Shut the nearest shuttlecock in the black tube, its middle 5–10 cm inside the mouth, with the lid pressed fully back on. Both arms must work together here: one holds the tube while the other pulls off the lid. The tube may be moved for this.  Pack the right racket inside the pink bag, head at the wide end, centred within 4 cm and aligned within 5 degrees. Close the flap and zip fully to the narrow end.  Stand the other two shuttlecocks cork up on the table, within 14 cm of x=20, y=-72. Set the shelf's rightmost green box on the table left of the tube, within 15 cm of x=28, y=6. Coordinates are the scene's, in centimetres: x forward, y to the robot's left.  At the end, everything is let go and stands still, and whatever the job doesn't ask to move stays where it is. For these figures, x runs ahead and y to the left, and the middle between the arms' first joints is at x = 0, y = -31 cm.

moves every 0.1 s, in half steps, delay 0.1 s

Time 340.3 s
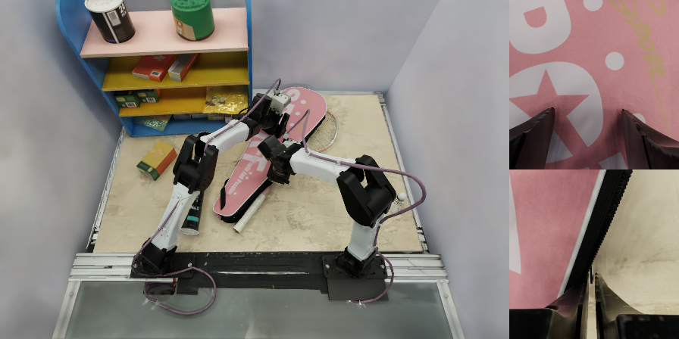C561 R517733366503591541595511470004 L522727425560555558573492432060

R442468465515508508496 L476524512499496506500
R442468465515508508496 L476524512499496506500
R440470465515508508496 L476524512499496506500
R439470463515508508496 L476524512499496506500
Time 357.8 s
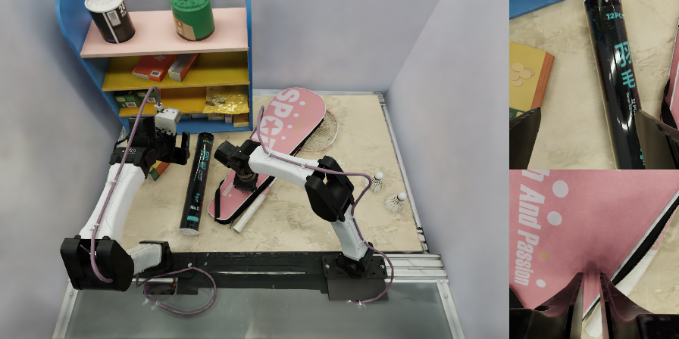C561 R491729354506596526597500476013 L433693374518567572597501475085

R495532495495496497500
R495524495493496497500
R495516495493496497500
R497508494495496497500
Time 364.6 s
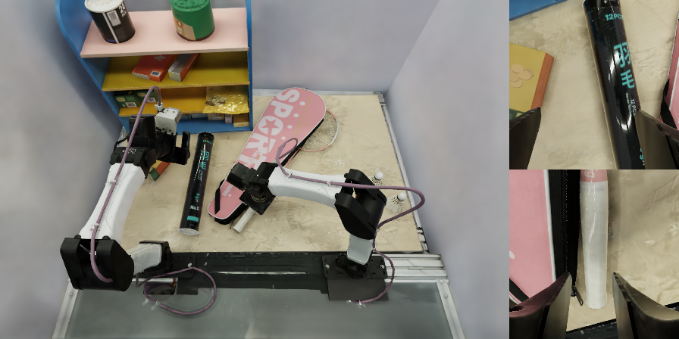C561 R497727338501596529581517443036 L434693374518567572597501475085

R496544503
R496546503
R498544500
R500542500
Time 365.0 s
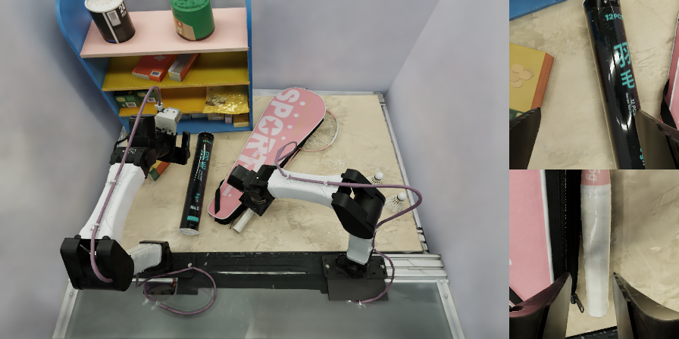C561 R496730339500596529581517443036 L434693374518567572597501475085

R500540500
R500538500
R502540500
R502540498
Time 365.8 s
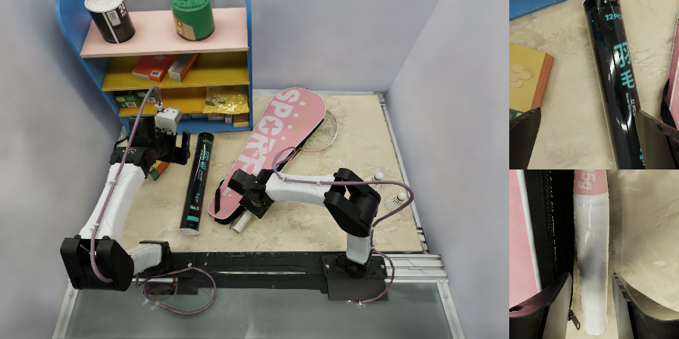C561 R496736339500595530580518443036 L434693374518567572597501475085

R502522498497500496463
R504522497497500494463
R504522497497500494475
R506522497497500494477
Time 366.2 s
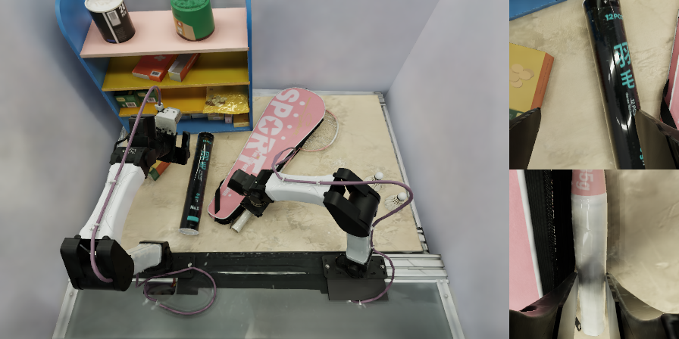C561 R496736339499595530580518443024 L434693374518567572597501475085

R506520497497500494477
R506520497497500494477
R506520497
R506520497
R506520497
R506520497497500494490
R506520497
R506520497
R506520497497500494490
R506520497497500494490
R506520497
R506520497
R506520497
R506520497
R506520497
R512516498497498494490
R518514497497496494490
R526512498497496494490
R532510499497494494490
R530510495497494494490
R534508497495492495490
R538506498495492493490
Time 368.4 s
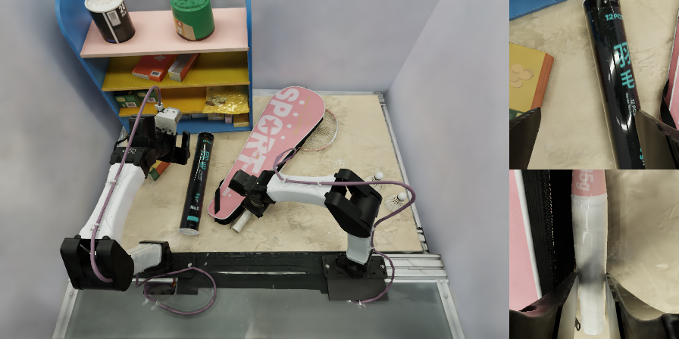C561 R496736339498595531581520445024 L434693374518567572597501475085

R540506498495492493490
R545508501496492490490
R549508500496494490490
R549508502496494488490
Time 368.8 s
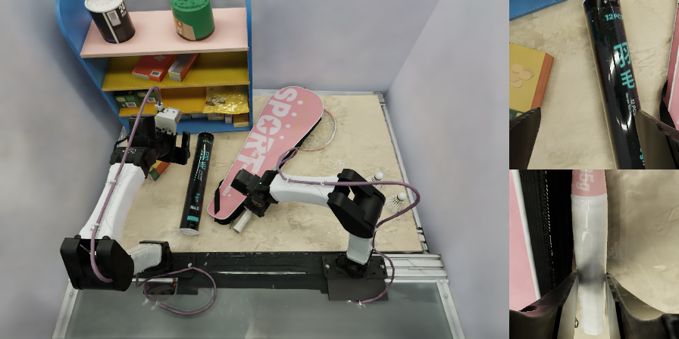C561 R496735339495595530581522446024 L434693374518567572597501475085

R547508501496494488490
R544508499496496486490
R542508497498496486490
R542508497498496486490
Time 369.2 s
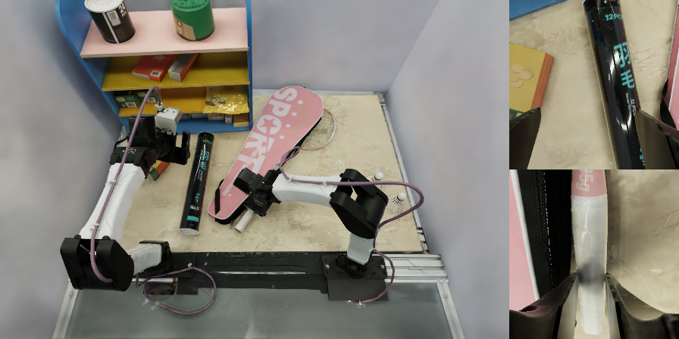C561 R497736339494595530582522447024 L434693374518567572597501475085

R540508498498496486490
R540508498498496486490
R538508498496498486490
R534508497496498488490
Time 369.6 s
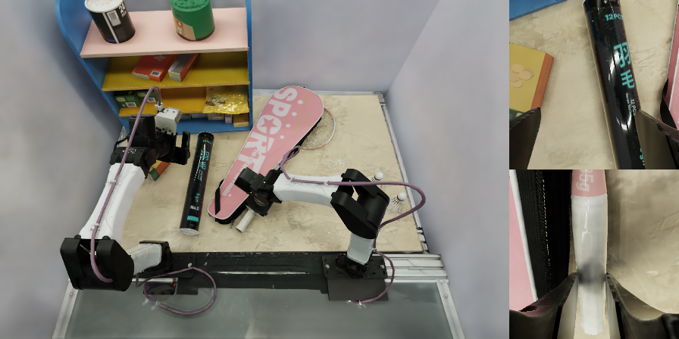C561 R498735339494595530583522448024 L434693374518567572597501475085

R530508495498500488490
R528508496498500488490
R525508494498502490490
R523508494498502490490
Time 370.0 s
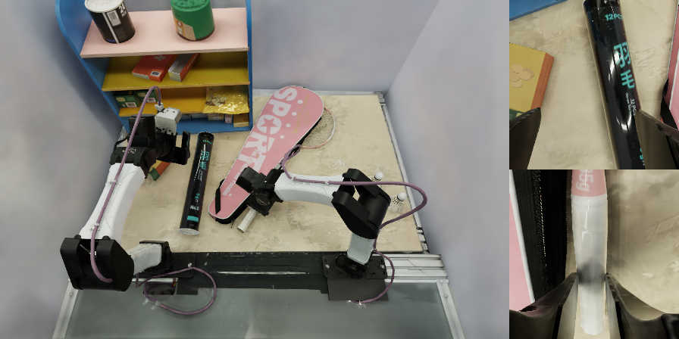C561 R499736340494595530583521449024 L434693374518567572597501475085

R523508494498502490490
R521508495498502490490
R519506495498502490490
R519506495498502490490
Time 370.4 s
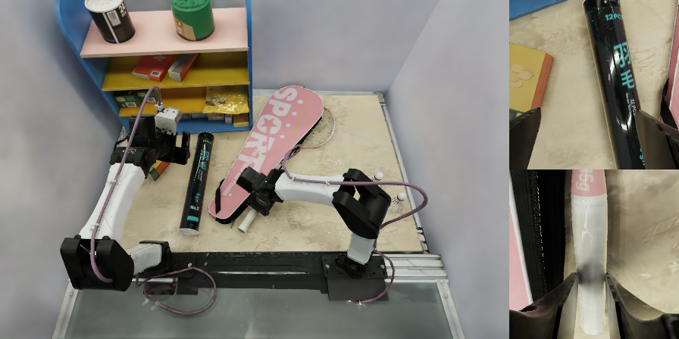C561 R500736340495595530584521449024 L434693374518567572597501475085

R517506495497502492490
R515506496497502494490
R512506496497502494490
R512506496
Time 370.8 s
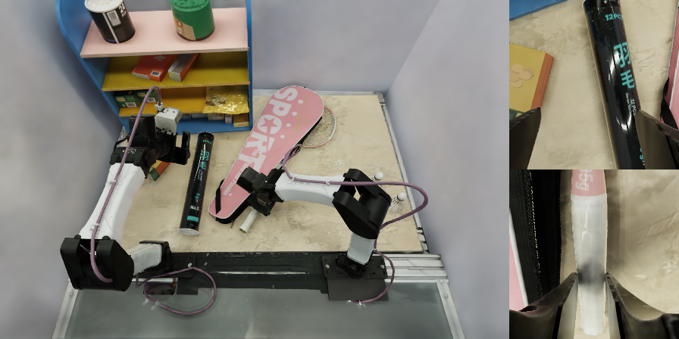C561 R501736340496595530584519449024 L434693374518567572597501475085

R510506496
R510506496
R508506497
R508506497
R506506497
R506506497
R506506497
R506506497
R505504495
R506504497
R504504497
R503504495
R503506495
R503504495
R503504495
R503504495
R503504495498502498515
R503504495498502498516
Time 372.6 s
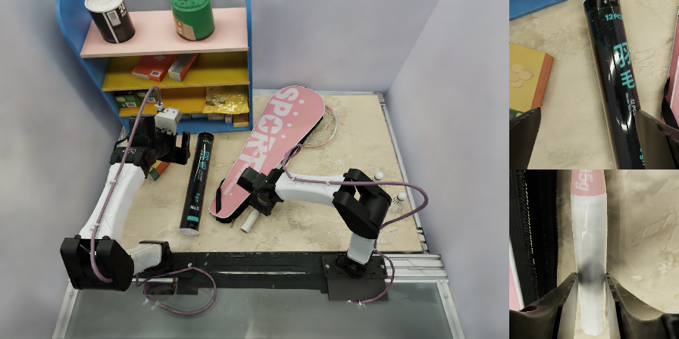C561 R502736340498595530584518449024 L434693374518567572597501475085

R503504495498502498515
R476496502500500510500
R447482510503498522500
R443480513506498523500
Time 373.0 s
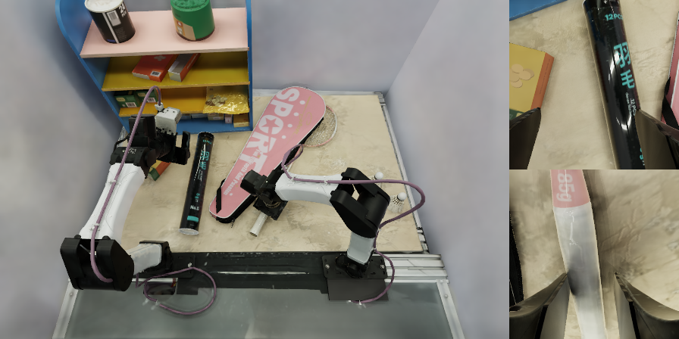C561 R510739337509596526585506447038 L434693374518567572597501475085

R444480515506498523500
R446470515506500523500
R452460514505500521500
R461452510505500517500
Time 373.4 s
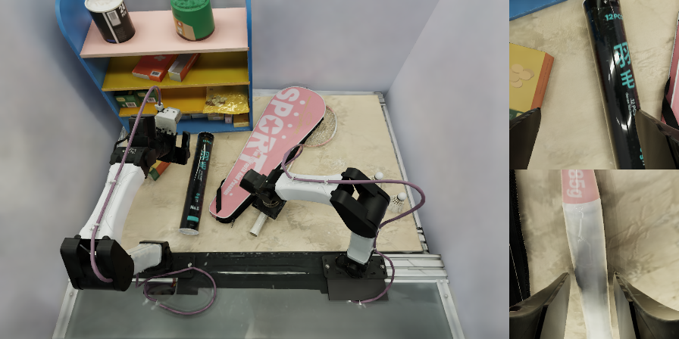C561 R508738338506596527585509447038 L434693374518567572597501475085

R473448506504500514500
R476434504504500512500
R480418503504500512500
R482410503504500512500
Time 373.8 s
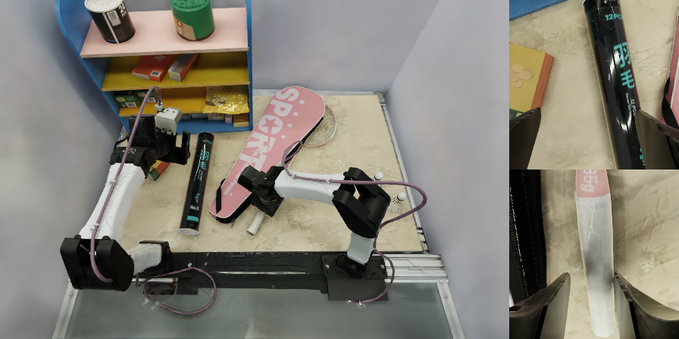C561 R505734339504596527584512447038 L434693374518567572597501475085

R488412498502500510500
R495436495
R499460492
R501476492
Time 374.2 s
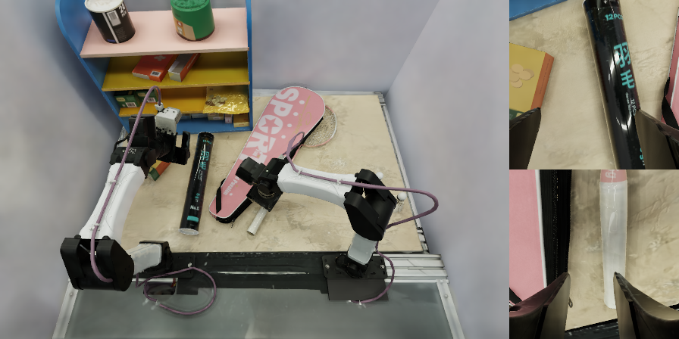C561 R503724340501596528584515448038 L434693374518567572597501475085

R497478494
R493478497
R491478497503500506500
R490478500503500506500
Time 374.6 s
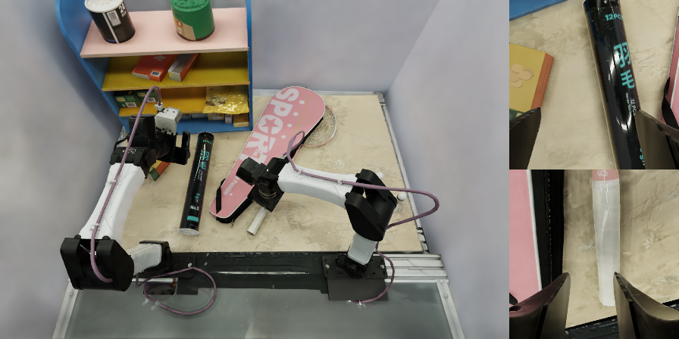C561 R504724339502596527584513447038 L434693374518567572597501475085

R490482500503500506500
R494490499
hold
hold
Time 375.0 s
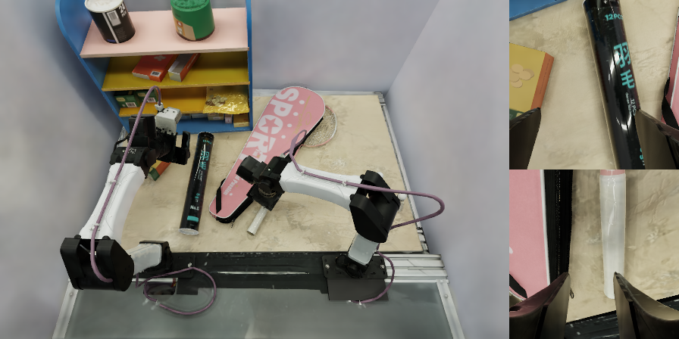C561 R503721340499596529584516448038 L434693374518567572597501475085

R500504500
R500504500
R500504500
R500504500
R500504500
R502504500
R502504500
R502504500
R487508520495492493467
R472510541492486487467
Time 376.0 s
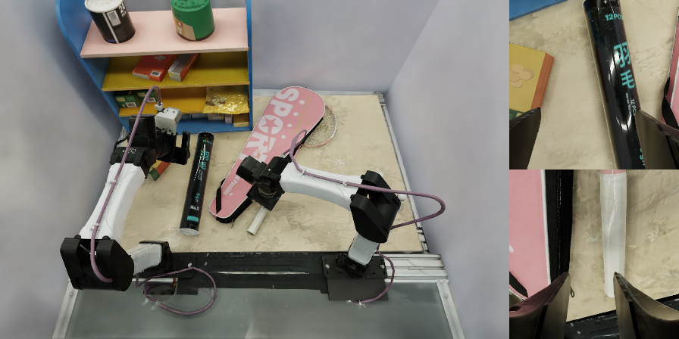C561 R503721340499596529584516448034 L434693374518567572597501475085

R459512561489480483477
R460520569486476478500
R474526563484474474500
R482526553484474474500
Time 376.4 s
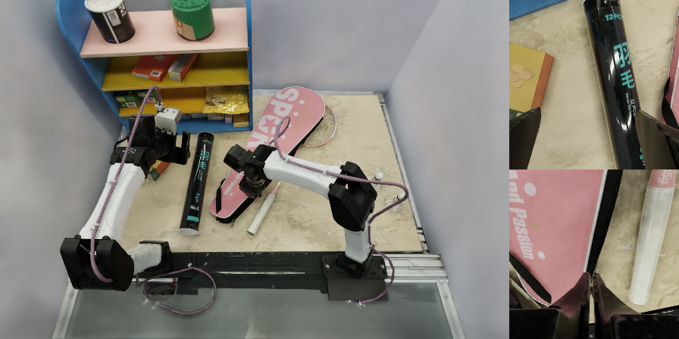C561 R494721349501597526587512453002 L434693374518567572597501475085

R497524531486478478500
R512532514489484482500
R521540503492490485500
R517536503492492489500
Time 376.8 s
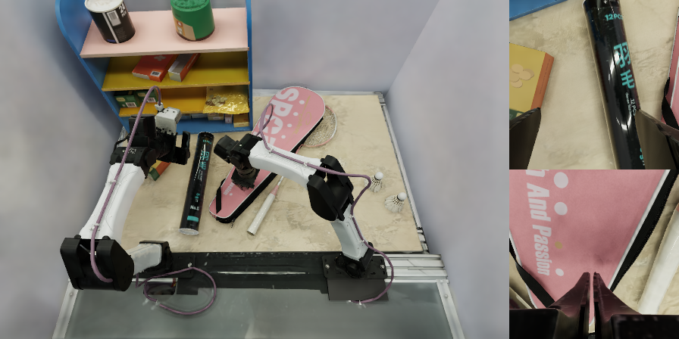C561 R490724354506597522592504460002 L434693374518567572597501475085

R515542506495494493500
R513546506495496493500
R513542506497498494500
R511544506497498494500
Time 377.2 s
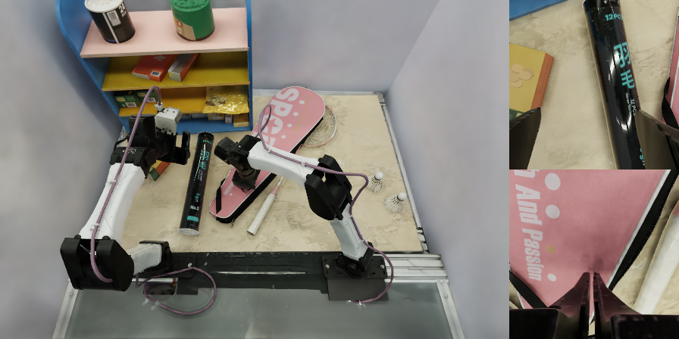C561 R491727354508597521592501461002 L434693374518567572597501475085

R511546504497498494500
R511544504497498494500
R513546504497498494500
R513548504497498494500
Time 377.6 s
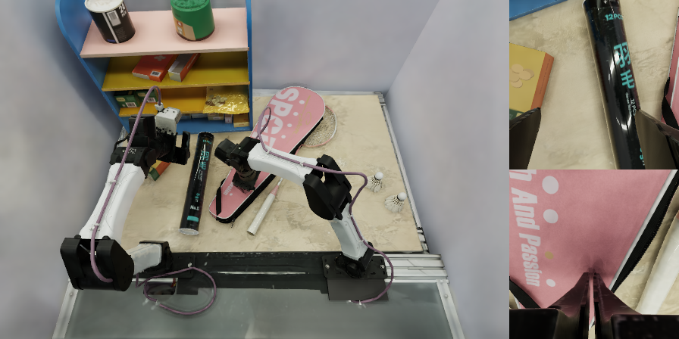C561 R491729354507597521592501461002 L434693374518567572597501475085

R513546504497498494500
R511540506497498494500
R511536506497498494500
R513536504497498494500
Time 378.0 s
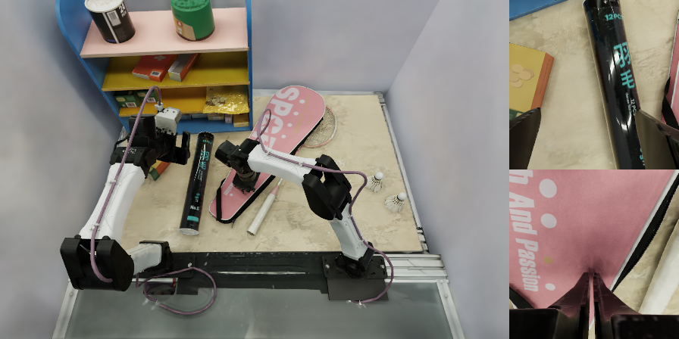C561 R491730354507597521592502461002 L434693374518567572597501475085

R513534504497498494500
R513534504495498493500
R513530504495498493500
R513528504497498492500
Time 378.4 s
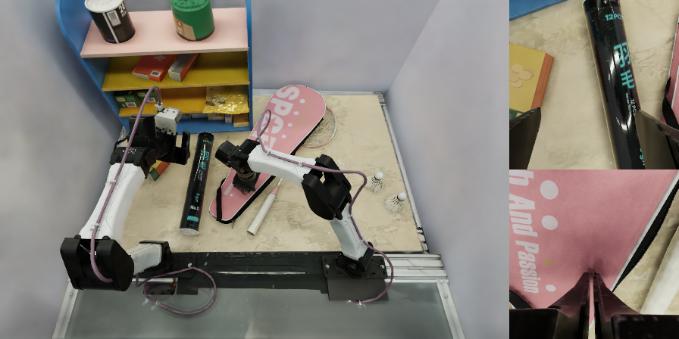C561 R491731354507598521592502462002 L434693374518567572597501475085

R513526504497500492500
R513526504499500492500
R513526504499500492500
R513526504499500492500
R511526504499500492500
R513526504499500492500
R513526504499502492500
R513526504499502492500
R513526504499502492500
R513526504499502492500
R513518504499502492500
R513510504499502492500
R513504504499502492500
R513498504499502492500
R509494505499502494500
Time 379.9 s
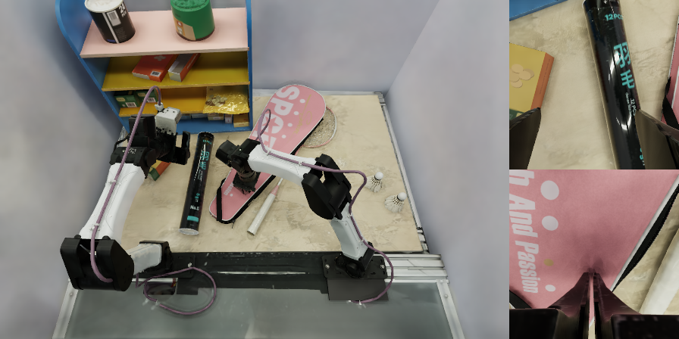C561 R491731354506598520593502463002 L434693374518567572597501475085

R509490505499502494500
R509486505
R509480505
R509472505
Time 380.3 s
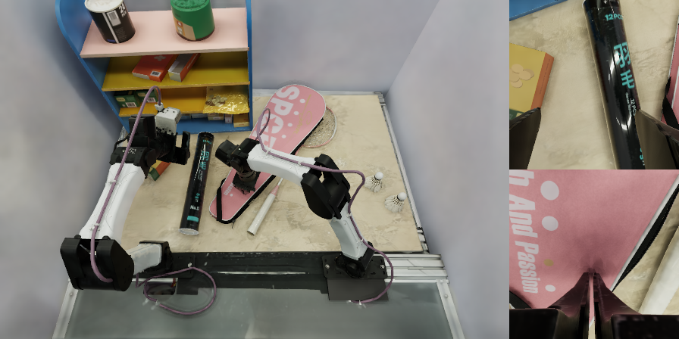C561 R491731354507598520593501463002 L434693374518567572597501475085

R509464505
R509450505
R509434503
R507442503
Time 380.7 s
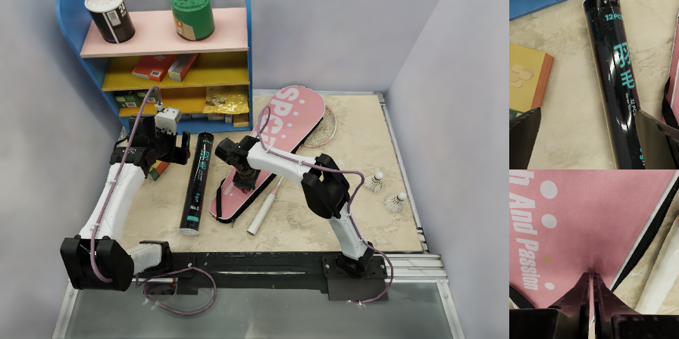C561 R491729354508598519593500462002 L434693374518567572597501475085

R508456501
R510470498
R508474501
R507474503
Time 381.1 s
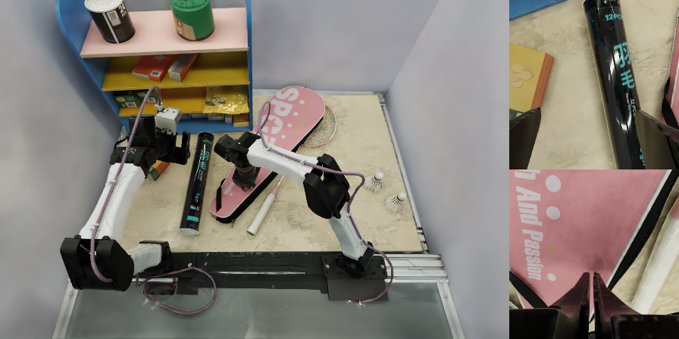C561 R491726354509598518593499462002 L434693374518567572597501475085

R505472503
R503476504
R503480504
R503486504
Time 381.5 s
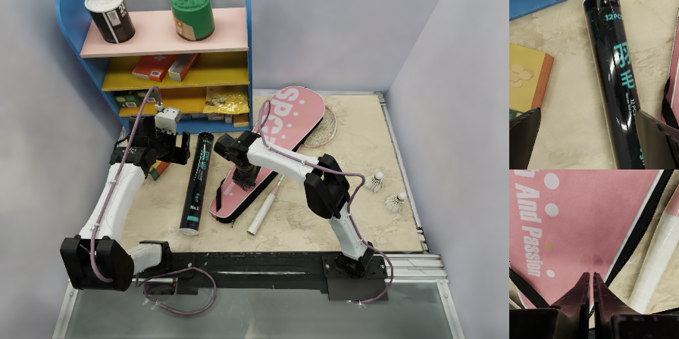C561 R492724354509598518593498463002 L434693374518567572597501475085

R503488504
R501488504
R499488504
R496490503
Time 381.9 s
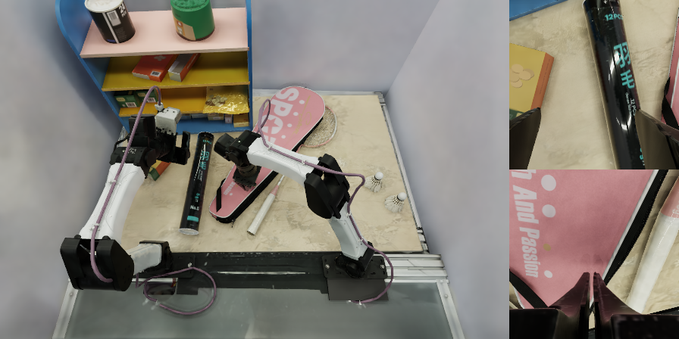C561 R492724354511598518593497462002 L434693374518567572597501475085

R496490503
R496490503
R496492503
R496492503
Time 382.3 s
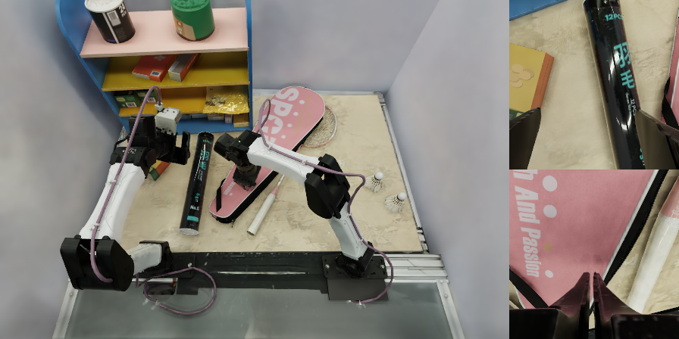C561 R492723354510598519593498462002 L434693374518567572597501475085

R498496500
hold
hold
hold
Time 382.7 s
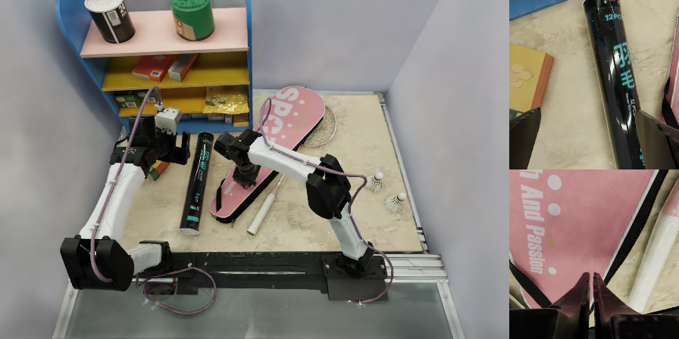C561 R492722355509598520593499462002 L434693374518567572597501475085

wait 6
R519506477500502500500
R538508456500506500500
R554510435500510500500 L525518506492510503460
R554506431502512502500 L548536511485520508460
R530506449503510504500 L551538512485520508460
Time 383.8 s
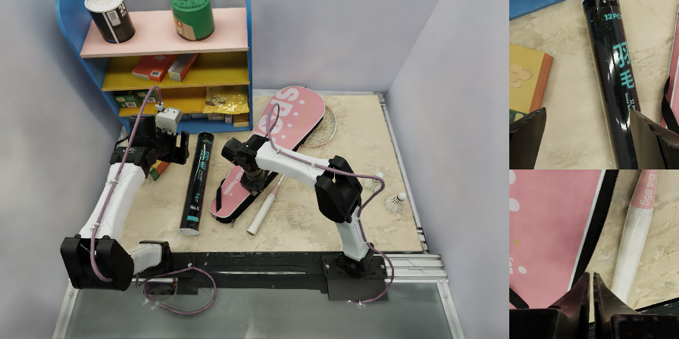C561 R501722347512598518591497459002 L436695375520569570596501471047

R526514449503508504500 L555542514482524511460
R528522449502508502500 L553540514484524513463
R534526448500508498500 L551534516484524515478
R534522444500508498500 L556544511480526515500
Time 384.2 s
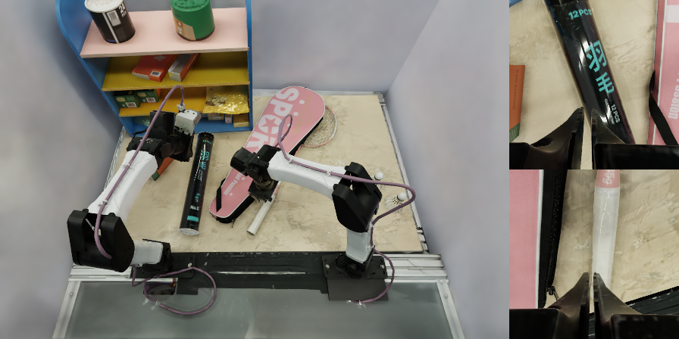C561 R506722340511598519590499456002 L445701377526575561592500460005

R532522448502510500500 L556548509478528518500
R533526450500508500500 L548542509482526515500
R526536461500506498500 L552548508480528517500
R513544478 L553550504478528518500
